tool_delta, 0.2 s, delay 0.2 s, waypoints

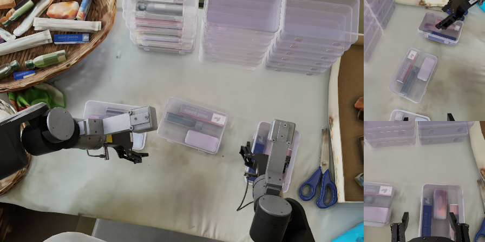R 190 1002 141, 12 80 59, 97 1 -22, 70. L -94 973 165, 53 84 9, 14 2 -99, 70. Camera 1118, 0 98 21, 100 0 0

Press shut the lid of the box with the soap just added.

R488543484501499496500 L487500488502504493501
